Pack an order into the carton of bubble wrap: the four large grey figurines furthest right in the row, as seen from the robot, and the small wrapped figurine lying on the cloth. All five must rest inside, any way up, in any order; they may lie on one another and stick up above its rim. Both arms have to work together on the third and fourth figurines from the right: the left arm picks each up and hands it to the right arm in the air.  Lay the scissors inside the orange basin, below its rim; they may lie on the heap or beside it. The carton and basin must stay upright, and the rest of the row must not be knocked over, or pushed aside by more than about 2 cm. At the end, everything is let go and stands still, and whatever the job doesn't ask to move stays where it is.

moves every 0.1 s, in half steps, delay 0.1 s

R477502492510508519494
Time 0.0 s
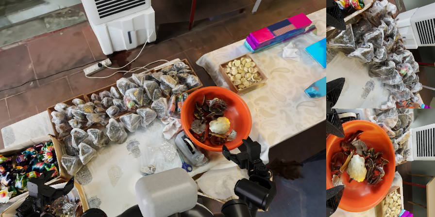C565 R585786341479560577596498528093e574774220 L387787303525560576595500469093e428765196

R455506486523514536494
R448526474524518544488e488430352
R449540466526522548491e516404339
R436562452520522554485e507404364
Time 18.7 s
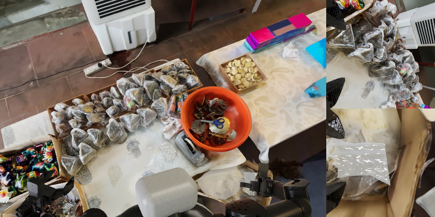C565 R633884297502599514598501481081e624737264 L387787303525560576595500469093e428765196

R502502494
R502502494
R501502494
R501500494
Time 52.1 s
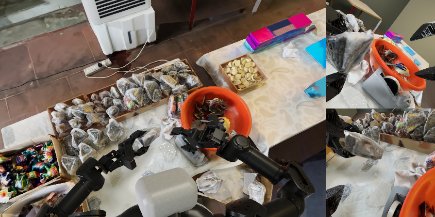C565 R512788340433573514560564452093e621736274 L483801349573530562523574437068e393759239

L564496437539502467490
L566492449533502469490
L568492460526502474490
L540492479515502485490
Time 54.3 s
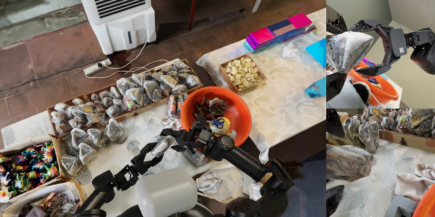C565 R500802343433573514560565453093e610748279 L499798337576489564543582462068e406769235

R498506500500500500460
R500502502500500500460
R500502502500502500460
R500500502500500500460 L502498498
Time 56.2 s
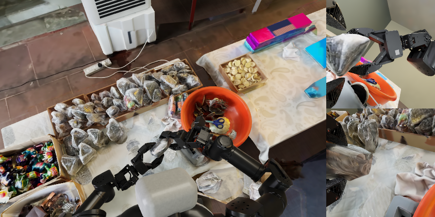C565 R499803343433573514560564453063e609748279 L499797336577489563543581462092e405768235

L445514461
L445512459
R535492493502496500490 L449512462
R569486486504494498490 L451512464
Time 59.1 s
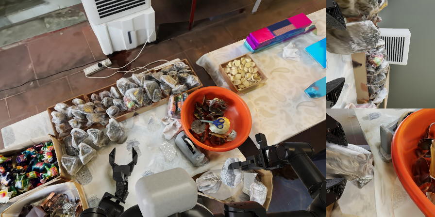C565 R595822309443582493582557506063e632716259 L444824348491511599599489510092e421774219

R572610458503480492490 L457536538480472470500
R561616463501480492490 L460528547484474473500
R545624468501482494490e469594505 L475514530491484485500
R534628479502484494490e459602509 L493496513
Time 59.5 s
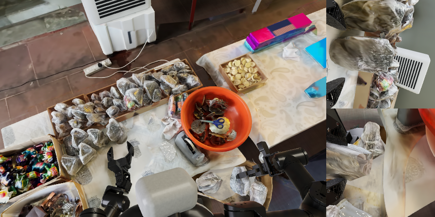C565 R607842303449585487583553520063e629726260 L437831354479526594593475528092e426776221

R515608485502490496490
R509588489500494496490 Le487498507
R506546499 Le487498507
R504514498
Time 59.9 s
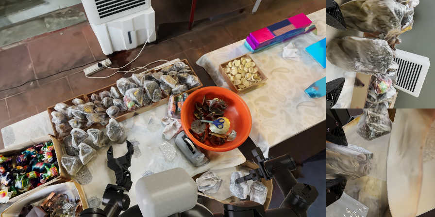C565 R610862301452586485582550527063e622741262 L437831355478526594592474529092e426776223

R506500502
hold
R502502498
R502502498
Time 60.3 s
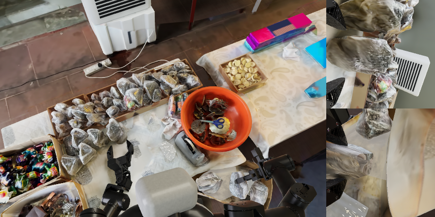C565 R610863301452587485582550527063e622742262 L437831355478526594592474529092e425776223

R502502498
hold
hold
hold
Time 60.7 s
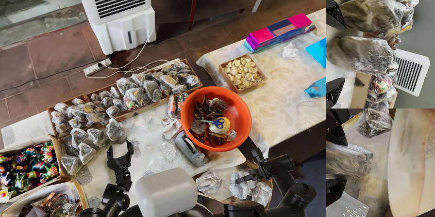C565 R611863301453587485583550527063e621743262 L437831355478526594592474529092e425776223

R500506500
R500510500
R498510500
R500508500
R500508500
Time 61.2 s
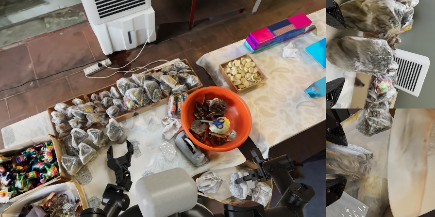C565 R611865301453587485583550527063e620744263 L437831355478526594592474529092e425776223

R500510500
R498510500
R498510500
R500500500
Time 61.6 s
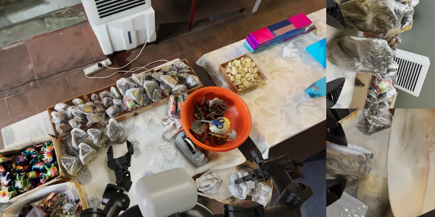C565 R611867301453587485583550526063e619745264 L437831355478526594592474529092e425776223

R500500500
hold
hold
R500500500500500500530
R500498500500500500530
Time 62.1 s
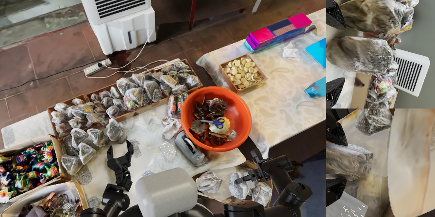C565 R611867301453587485583550526064e619746264 L437831355478526594592474529092e425776223

R500498500500500500526
R500500500500500500512
hold
hold
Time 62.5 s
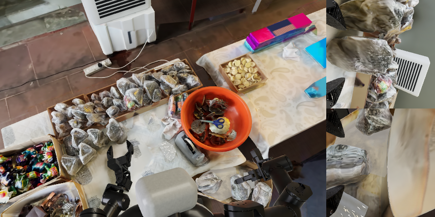C565 R611867301453587485583550527093e619745264 L437831355478526594592474529092e425776223

hold
hold
hold
R502464504500504498500 L496506522
R505428508500510496500 L492510544
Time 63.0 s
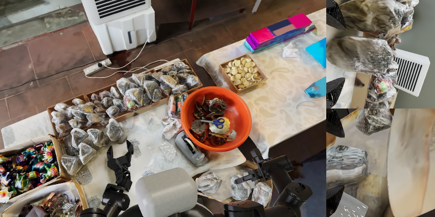C565 R611866301453587485583550526093e620743263 L437831355478526594592474529092e425776224

R498392518502514494500 L492508547
R484378519502516494500 L491506539
R462376523505516492500 L493506530
R450382524503520490500 L494504524
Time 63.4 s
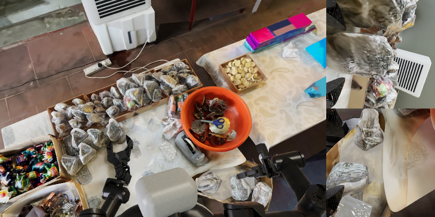C565 R608844305455589492588546515093e630727258 L435833363478526594592474529092e427778230

R430390522501520492500 L494504522
R426400524503520490500 L494506520
R414408523503522490500 L496504520e494500526
R410414518501524490500 L496504520e492498525
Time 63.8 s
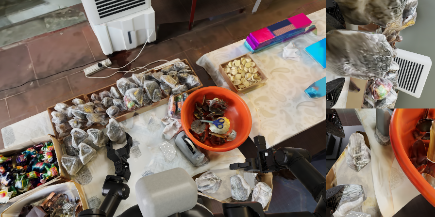C565 R592819313462592504592538498093e633704257 L434834368477526594592474530092e427778235

R400422518501524492500e491424511 L499500514502502502460
R398424521501524490500e491444511 L501500506500502500460
R392432517501524490500 L502502502500502500460
R386434520503524492500 L502502500500500500460
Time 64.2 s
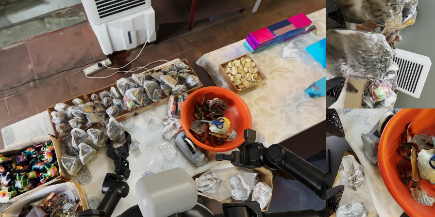C565 R572804319471595512593531478093e633697258 L433834370478525594592474529085e426778237

R382436522503522492500 L502502500500500500460
R420458515502510498500 L502502500500500500460e489498507
R412456519504514500500 Le487496507
R399448530505524492500 L504488496
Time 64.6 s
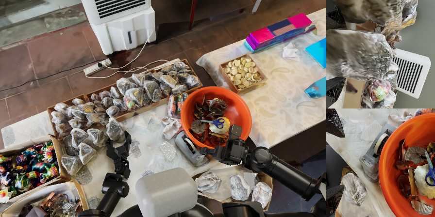C565 R557796322479597515591525468093e632713259 L433834370478525594592474529085e426778237

R355434532506524499500e412666593 L505474492
R351436534506518499500e427532654 L503462492
R367446531506516495500 L502454494
R369456533505518488500e404380709 L504456494
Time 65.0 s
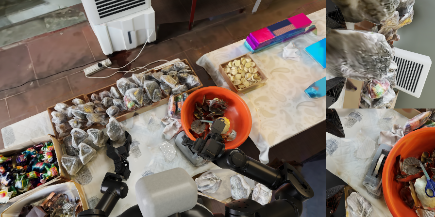C565 R533786328484597520584524452093e618736276 L434830368478526594592475529085e423777236

R360458536505518486500e360368709 L504458494
R378470538507516483500e351382672 L502472498
R403480536509512483500e359406621 L500486500
R454492518505502490500 L498494500
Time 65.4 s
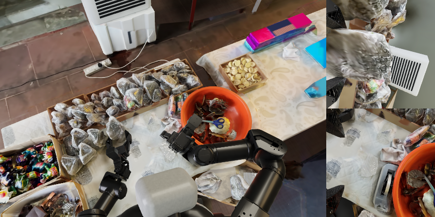C565 R507779334494597524579519442093e597720307 L435825367478526594592475528085e420776233

R491498507 L496494500
L498492502
L498492502
L500494502
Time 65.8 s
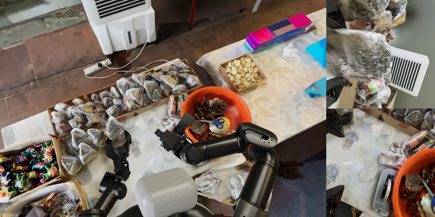C565 R505779335495597524579519442093e590716312 L435825367478526594592474529085e419775233

L500496502
hold
hold
hold
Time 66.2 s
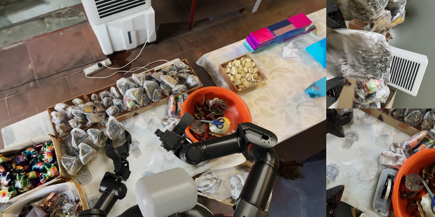C565 R505779335495597524579519442093e590716312 L435824367478525594592474529085e418775233

L523482484502510502490
L549466470503520506490
L582466453505536510490
L603470442507546513490
L605478441507550513490e465478465
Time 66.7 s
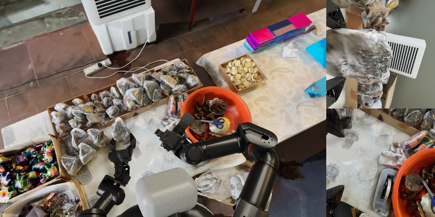C565 R505779335495597524579519442093e590716312 L447817361495521598597479510085e413772229

L601482444509550513490e470480473
L593482450509548515490
L592482452509550515490
L598482452509550513490
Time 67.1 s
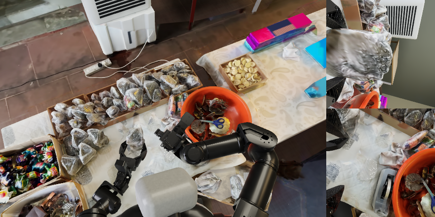C565 R505779335495597524579519442093e590716312 L471812349533515593594491468085e405767226

L600480454511550515490
L606476457509548513490e493496513
L608474459509546513490e503504514
L590470476507534509490
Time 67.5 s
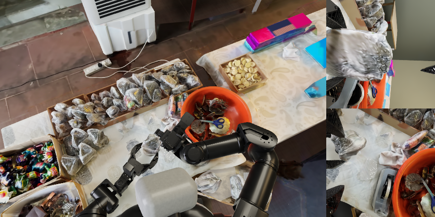C565 R505779335495597524579519442093e590716312 L490809340560515579580502439085e401765229

L575470488506524504490
L543480496504512500490
L516490499
hold
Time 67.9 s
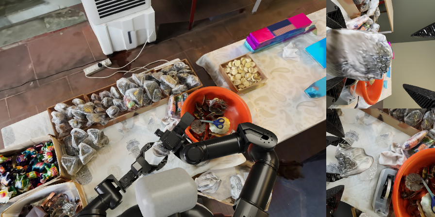C565 R505779335495597524579519442093e590716311 L502805338570514570570507429085e402766232

hold
R498526506
R495550514498500502500
R495564512
R497564512e492504503
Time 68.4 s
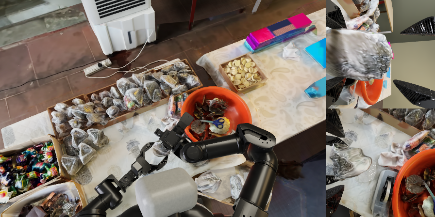C565 R505787338494597523579519442093e590718311 L502805338570514570570507429085e402766232

R495556508e490494505
R499542508
R498532506
R498528504
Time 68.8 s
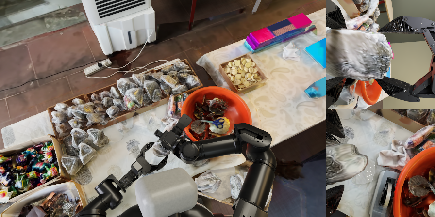C565 R504795340494597523579519441093e589719312 L502805338570514570570507429085e402766232

R498516502500500502460e494492503
R498506498500500502460e496484506
R498498500500500498460
R498500500500500498460
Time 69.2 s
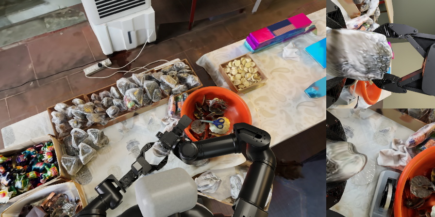C565 R504798340493597523579519441071e588718312 L502805338570514570570506429085e402767232

R498500500500500500460
R498500498500500500460
R498500500500500500460
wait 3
L500500498500500500514
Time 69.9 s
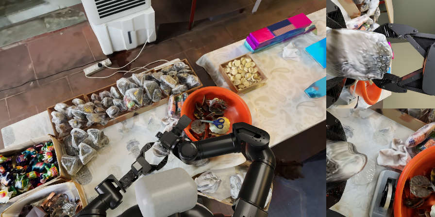C565 R504798340494597523579519441071e588718312 L502805338570514570570507429085e402767232

L500500498500500500508
L500500498500500500507
hold
L483506485
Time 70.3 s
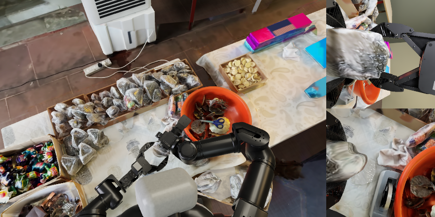C565 R504798340494597523579519441071e587718312 L502804338570513570570507429092e401766231

L468504471
L461500465
L459500464
R532480497498498498490 L461500467
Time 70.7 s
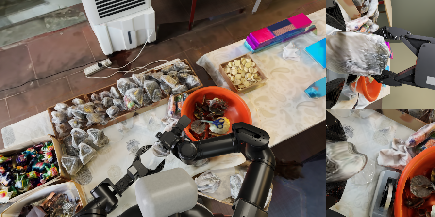C565 R504798340494597523579519441071e590717311 L496803331570513570570507429092e397762228

R565462493 L462502469
R598460482499498494490 L477502482
R613470463495494492490 L491506493
R623490448493494489490 L496504500
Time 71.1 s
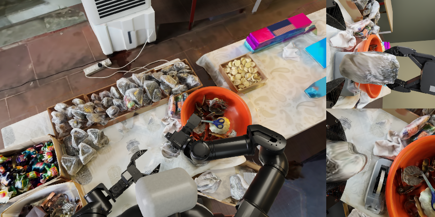C565 R519793337497598520581514443071e601713306 L492803327570513570570507428092e393758226

R623500444493496487490 L496504502
R618514438493494487490 L496504502
R616522438493494487490 L496504502
R614536433491494487490 L498504502
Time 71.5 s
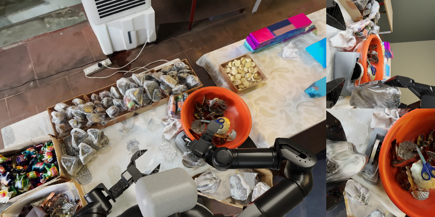C565 R543794325505599516584505447071e619709289 L492802327570513570570507429092e393758226

R610542433491494487490
R606554433491494487490
R602564432489494487490
R596578432489496487490
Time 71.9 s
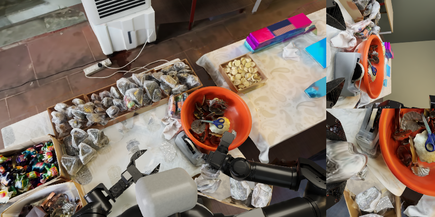C565 R568805311514598510588492453071e630710269 L492803327570514570570507429092e393758226

R592586437489496487490
R579600438489494487490
R573608448491496487490
R554618452489496489490
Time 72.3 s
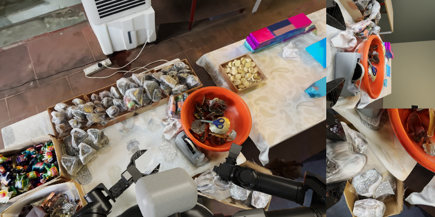C565 R583821302522597507589484457071e632712262 L492803327570514570570507429092e393758226

R543626462489496489490
R526610472491494491490
R518590477493496491490e475552534
R507548489e487536509
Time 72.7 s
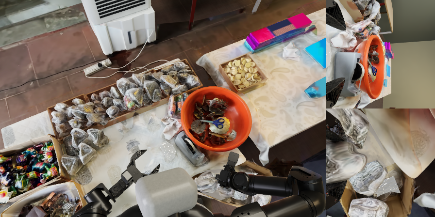C565 R591846297528596503589475461071e628719271 L492803328570514570570507429092e393758226

R501516492
hold
hold
hold
